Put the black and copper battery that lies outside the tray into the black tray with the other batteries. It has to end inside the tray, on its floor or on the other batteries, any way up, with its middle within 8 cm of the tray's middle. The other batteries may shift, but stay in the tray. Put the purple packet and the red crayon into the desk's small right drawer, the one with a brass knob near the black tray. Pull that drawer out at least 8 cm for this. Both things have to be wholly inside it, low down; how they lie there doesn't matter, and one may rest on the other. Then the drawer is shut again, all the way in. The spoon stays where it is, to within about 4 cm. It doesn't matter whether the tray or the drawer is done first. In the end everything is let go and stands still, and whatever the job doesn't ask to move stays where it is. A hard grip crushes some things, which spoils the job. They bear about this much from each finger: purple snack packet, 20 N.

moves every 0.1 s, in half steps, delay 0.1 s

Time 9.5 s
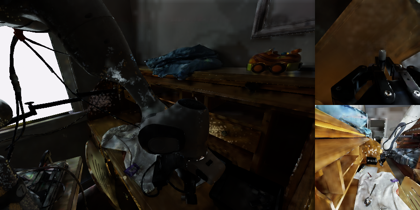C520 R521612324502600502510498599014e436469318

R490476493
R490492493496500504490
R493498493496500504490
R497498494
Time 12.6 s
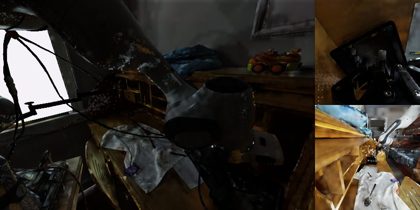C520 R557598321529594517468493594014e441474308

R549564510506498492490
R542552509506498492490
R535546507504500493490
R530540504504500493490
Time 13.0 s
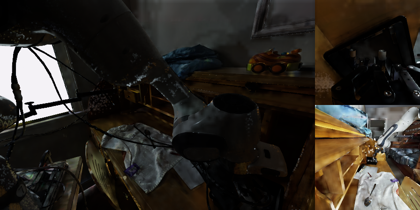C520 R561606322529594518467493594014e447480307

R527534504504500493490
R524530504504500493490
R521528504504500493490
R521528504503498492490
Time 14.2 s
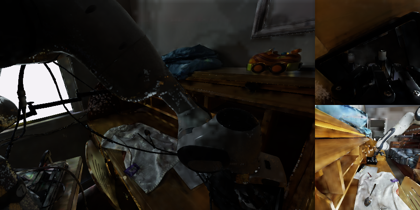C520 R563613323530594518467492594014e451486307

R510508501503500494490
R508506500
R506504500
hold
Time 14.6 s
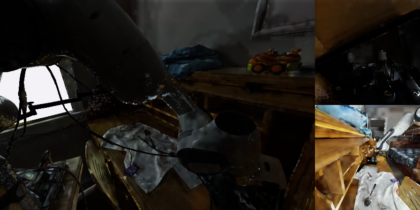C520 R565614323532593519466492594014e452487307

hold
R499496499
R499496499
R496498499
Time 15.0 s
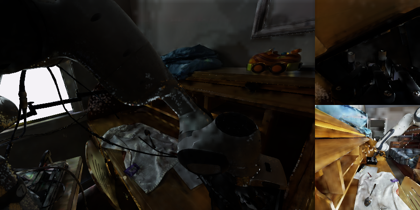C520 R565614323532593519466492594014e452487306

R496498499
R497498500
R497498500
R496498501
R497498500500500500514
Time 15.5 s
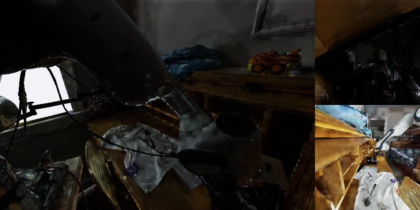C520 R565614323532593520466492594014e452487306

R497498500500500500513
R496498499499500501513
R496498499499500501505
R496498499
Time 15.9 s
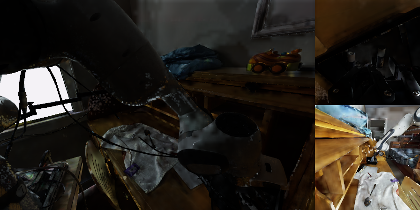C520 R565614323532593520466492594027e452487306

R496498499
R496498499
R496498499
R496500499
R496500499
R496500499
R490474499501496496500
R486446497503492492500
R480406503504484484500
R475374506507480479500
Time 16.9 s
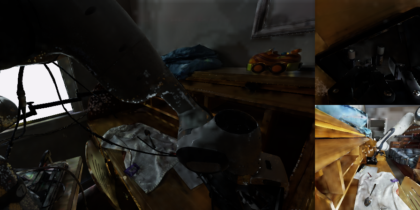C520 R565609323534592521463493593027e449483305

R470358521509478475500
R465354535509478472500
R462364558509478472500
R462376572507478473500
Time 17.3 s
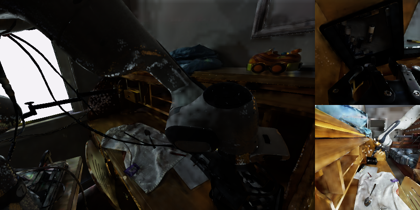C520 R562587328542585530452493587027e440473300

R465384581506478475500
R469388582504478473500
R474398574504480473500
R480408562504484476500
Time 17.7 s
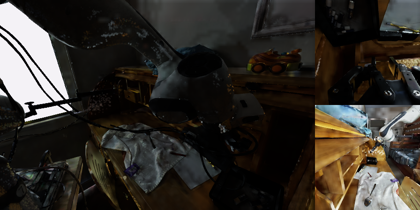C520 R557570343548579539440496580027e431465299

R489440531503490483500
R499466507500496489500
R506482492501500493500
R508488489500502494500
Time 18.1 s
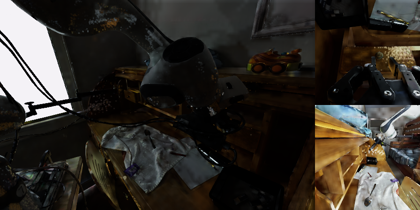C520 R555564349549576542436499577027e427462299

R510488490501504496500
R511486492501504496500
R508488494
R507490496
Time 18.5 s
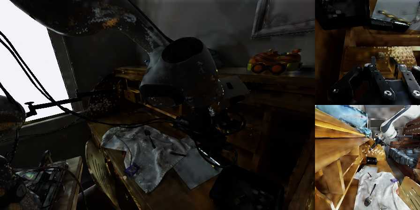C520 R555564347551575542437499578027e426462299

R504494499
R503496500
hold
hold
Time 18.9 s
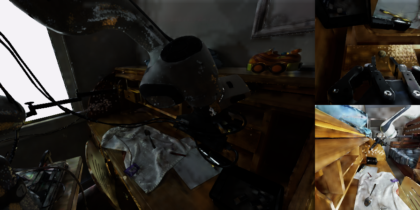C520 R556563347552575542437500578027e426462299

R513518516501500499514
R521532527501500499514
R525542534500500500511
R531550537
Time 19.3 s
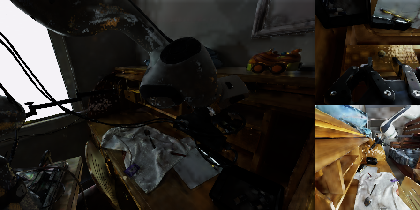C520 R556565349552575542438500578041e428463299

R534546534
R535540530
R534534523
R531530520
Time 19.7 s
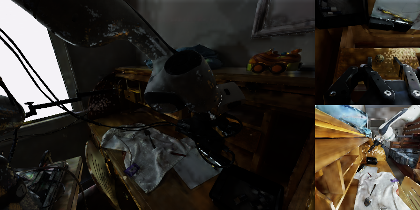C520 R558569353552575542437500578041e432466300

R530528518
R527528518
R525528520
R524526518
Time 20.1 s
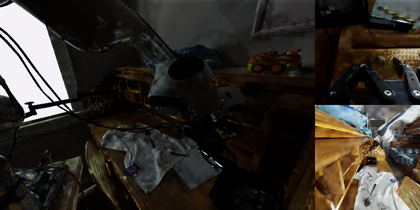C520 R560572354552575542437500578041e435468300

R521522516
R520518511
R517516509
R516514507
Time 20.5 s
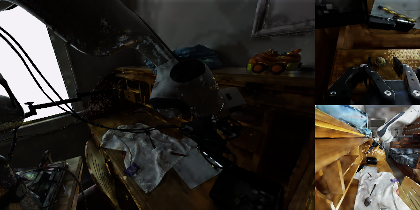C520 R561573355552574542437500578041e436469301

R516514507
R514514509
R513514507
R508510506
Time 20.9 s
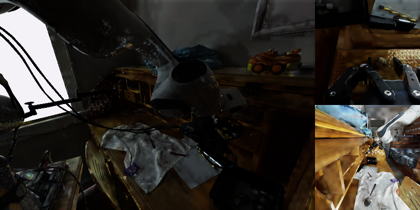C520 R562574356552575542437500578041e437470301

R506506503
hold
hold
R499496499
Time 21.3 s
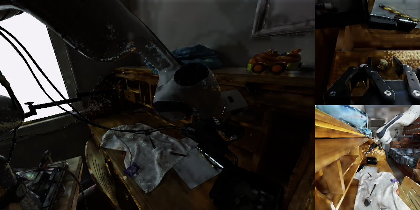C520 R563575356552575542437500578041e438471301

R497496500
R496498499
R496498499
R496498499
R496498499
R496498499
R496498499
R496498499500500500460
R496498499500500500460
R496498499500500500463
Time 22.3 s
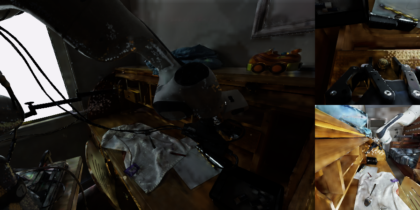C520 R563575356552575542438500578028e438471301

R496498499500500500473
R497498494500500500478
R497498494500500500478
R497498494500500500478
R497498494
R497498494
R499498496
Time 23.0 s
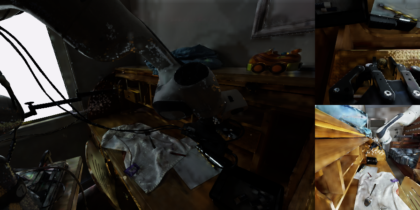C520 R563575357552575542437499578023e438471301

R499498496
R480498480497500503490
R459500465493500507490
R439500448490500510490
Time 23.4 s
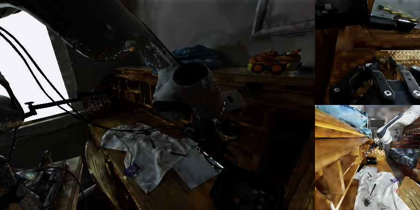C520 R561575355551575542437500578023e436470300

R424500435489500514490
R428500439489500514490
R428498439489500514490
R432498443490502513490
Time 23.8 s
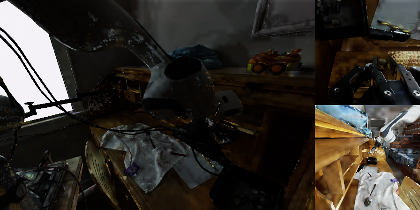C520 R552575348546580538437500577023e430464301

R439498448492502511490
R449498458493502510490
R458498463494502508490
R465498470496502507490
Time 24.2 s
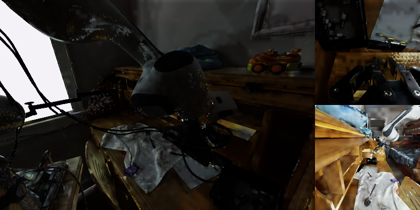C520 R544575341543584534437500577023e424460302

R472498475496502507490
R476498479497502506490
R479498482
R480496483499500504490
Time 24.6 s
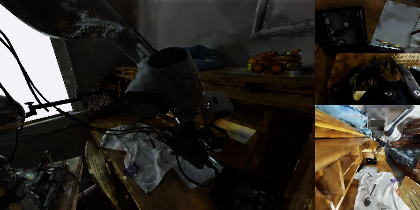C520 R540575338541585532437501578023e420458303

R482496484499500504490
R483496486500500506490
R489496489
R493496493
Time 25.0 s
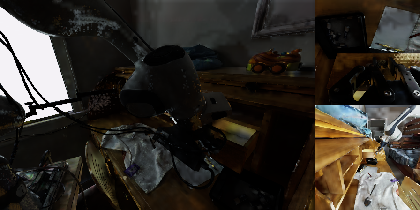C520 R538575336540586531437501578023e418457304

R497496497
hold
hold
hold
R501496501
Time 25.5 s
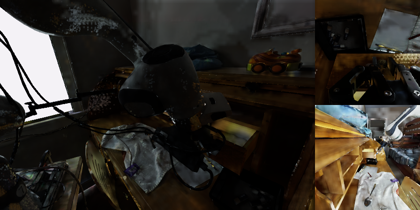C520 R537575336539587531437500578023e418457304

R504496501
R506496503
R507496504
R507496504
